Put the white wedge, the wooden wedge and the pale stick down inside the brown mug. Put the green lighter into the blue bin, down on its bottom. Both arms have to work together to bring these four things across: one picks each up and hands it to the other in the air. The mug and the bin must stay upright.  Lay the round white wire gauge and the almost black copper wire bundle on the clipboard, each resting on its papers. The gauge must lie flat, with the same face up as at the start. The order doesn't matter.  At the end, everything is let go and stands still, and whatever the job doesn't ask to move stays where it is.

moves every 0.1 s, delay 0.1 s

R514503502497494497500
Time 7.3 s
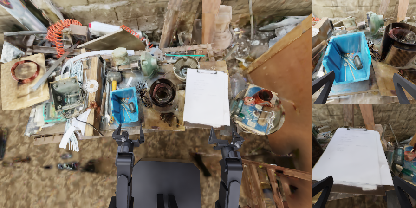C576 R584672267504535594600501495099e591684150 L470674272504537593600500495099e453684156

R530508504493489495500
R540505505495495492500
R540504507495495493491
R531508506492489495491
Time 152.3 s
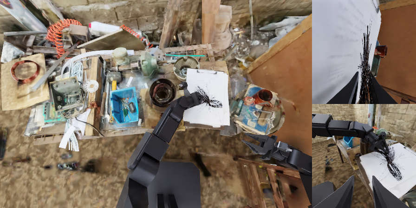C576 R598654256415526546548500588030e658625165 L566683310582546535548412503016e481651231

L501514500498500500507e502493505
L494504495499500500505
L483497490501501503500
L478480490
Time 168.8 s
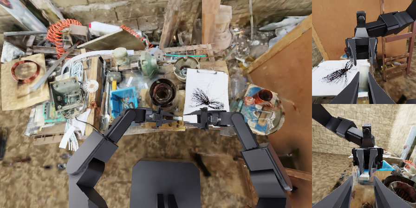C576 R533656276400496498498484599034e620642217 L528658276600498490491519402014e431634231

R496505501
R493505500
R492505500
R492506500
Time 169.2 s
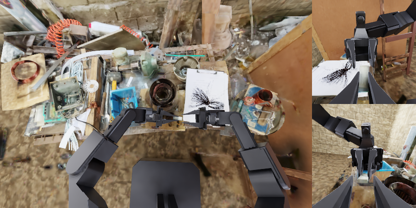C576 R531656276400496498499484599034e618643218 L528658276600498490491519402014e431634231

R496505500
R499504500
R501504500
R501504500499500500467
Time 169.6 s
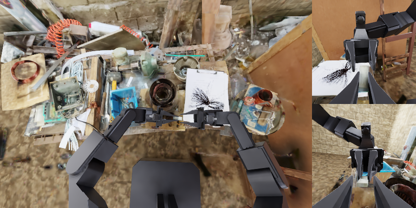C576 R530656276400495498499484599034e617643218 L528658276600498490491519402014e431634231

R501504500499500500467
R500505500499500499482
R500504500500500499486
R501503500500500499486
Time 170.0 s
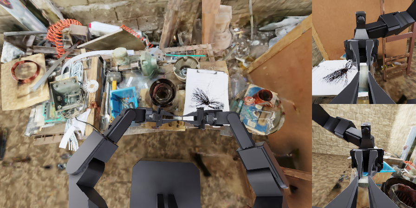C576 R530657277400495498499485599015e617643218 L528658277600498491491519402014e431634231

R501503500500500499486
R501502500
R501502500
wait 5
L500499500500500500517
L500499500500500500517
L500500500500500500515
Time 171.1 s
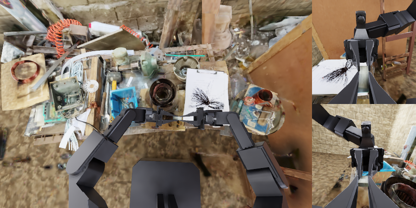C576 R530658277400497498499484599015e617643218 L528659277600498491491519402022e431634231

R500495500
R500495500
R500496500
R500497500
R499497500
R499498500
R512492499 L485503501
R525484499 L470505502
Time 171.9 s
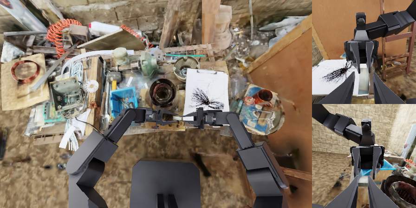C576 R530658276400497498498485599015e618643218 L528658276599497490490519402030e430633231

R535483500499506499490 L465506505498494504500
R537486501498510497490 L465504506496488507500
R532493495497513496490 L471500498494486507510
R527503490494516494490 L476499492493486506510
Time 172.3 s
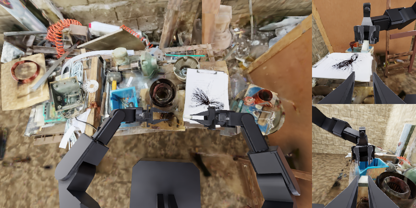C576 R541652278400499508508488599015e626641212 L515658280600503502501515401032e422631226

R526504486495515494490 L477499488494487507511
R526499487496515495490 L476496490493486506506
R525496488495515495490 L476495490494486506509
R525497486495515494490 L478497490494486507506
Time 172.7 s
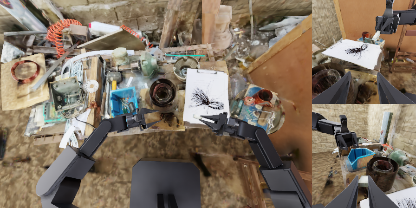C576 R553653277406509534533496594015e638641198 L505658280596515525524506403046e409630215

R525497487495515495490 L479496489493487507509
R523496487495514496490 L479494489493487506506e480496473
R523497488495515495490 L478494491494486506509e482497474
R524496489495515494490 L479496491494485506506
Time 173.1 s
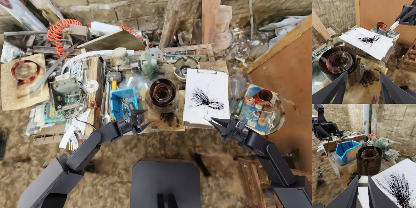C576 R564653275419520555556501583015e646639186 L494656280585529544546501411057e400626206

R523497489495515495490 L480496492494486507509
R523497491495515495490 L480496492493487506506
R521498492494514495490 L480497494493486506509
R522497494495515495490 L479499496493486507507
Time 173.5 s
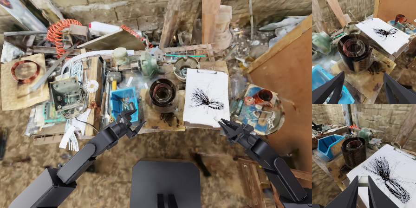C576 R575654274437532571575502566015e650636177 L484655280568543560566499425067e395623199

R522497496495515495490e503501487 L481499496493487506509
R522499496494515495490e501503489 L480500498494486506506
R526499500495515498490 L475501501495486505507
R526500501494512500490 L471503504496487503505
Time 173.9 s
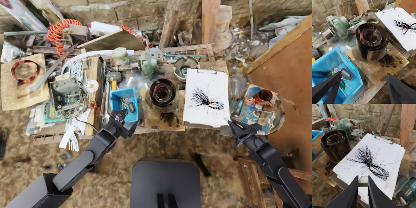C576 R586654274459542581589502545015e652636173 L474656281548555568582500442078e393621197

R523502501494509499490 L474503504498490502500
R525501504495509499490 L473508506497491501505
R527501506494510499490 L468512509496489500500
R531501509494511499490 L461514513497487501500e498505491
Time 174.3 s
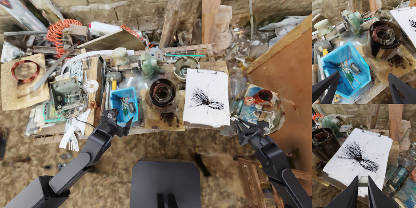C576 R595655275470550581595505532015e652635172 L465656283538558572589500454084e392620195

R533501512495512499490 L459516514497487501500e499507492
R534498515495513499490 L462518515497487501500
R532498515495512500490 L464517517497488501500
R521497512498508500490 L475513511497492500500
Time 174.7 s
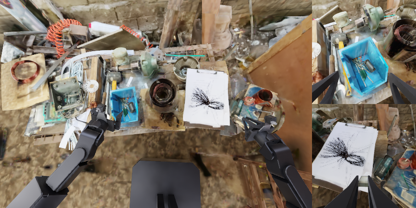C576 R606658278484558580599506516015e652635174 L450660289524561576595500470085e392621193

R521499512497508500490 L476513512497491500507
R524501513495510500490 L474513514498490500507
R527501517495511501490 L468516517498488500500
R516502512497507501490 L476512512498491500500
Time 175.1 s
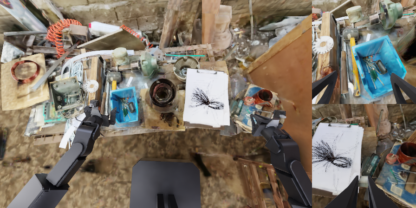C576 R616658282494563577600507502015e652634176 L440665294514563576598500482091e392622194

R516504511496507501490e494506510 L476511513498491500500
R519506512494509500490e493506513 L473511516498490499500
R524503517495512501490 L467512519498488499500
R518499514498508501490 L475508514499491500500
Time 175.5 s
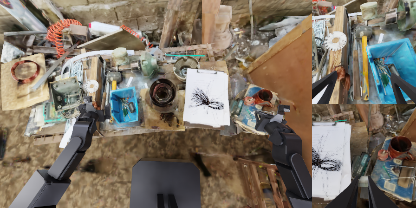C576 R624660285503569572599506490015e651635180 L430670299504565576600500495091e394624196

R518503512497507500490 L476509514499491500508e507511506
R520508512494509501490 L473511517498490500508e510512509
R524505516494511501490 L469516519497488499500
R516502512496508500490 L476512512498491500500
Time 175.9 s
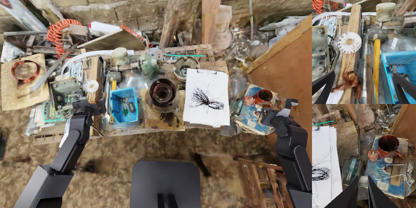C576 R633661290511574567597506477015e649634185 L420674305495567574600500507098e397627199

R518506513495509500490 L481512515499494501500
R524509516493512500490 L483518519499496501500
R522507516494511501490 L485517518499496500500
R522510518495509501490 L486521517498497500500
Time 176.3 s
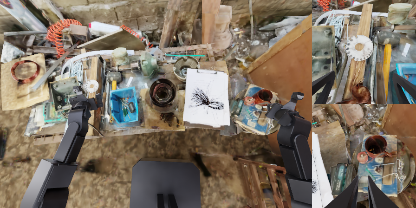C576 R642662294520578559593503463015e647632192 L414678312490567573599500514098e401629204

R525515520494509500490 L487524520
R518513518495508501490 L490520517
R515515520497504501490 L493513506
R514518522 L495507500
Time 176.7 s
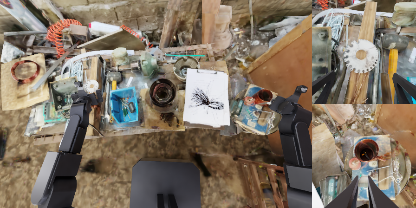C576 R650666301526582552589502454015e643631200 L411684319489568572599499516098e406631210

R514520521 L498504499
R508513512 L498502499
R506510510 L498502499
R505509512 L499502499
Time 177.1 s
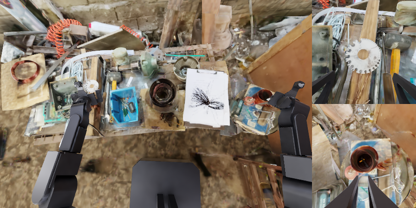C576 R656672307526582551588501453015e639630206 L410684319489568572599499516098e406631211

R502509513 L499502500
R500509511
R501507509
R501505508
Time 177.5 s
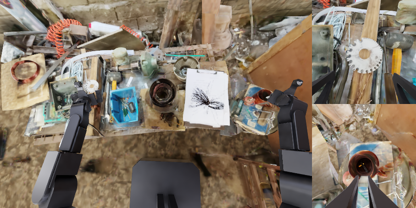C576 R658675311526582551588501453015e637629210 L409685319488569572599500517098e406631211

R500504508
R499504508
R499504509
R499503507
